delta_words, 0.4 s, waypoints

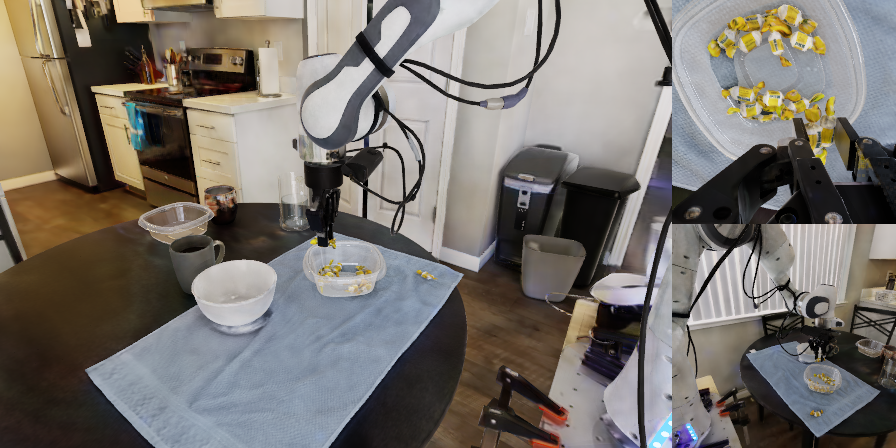R -26 373 753, 0 100 0, -32 0 -95, 25. Camera 502, 0 41 91, 100 1 0

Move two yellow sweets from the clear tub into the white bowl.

R left 156 down 8 near 73 ccw 6 close 25
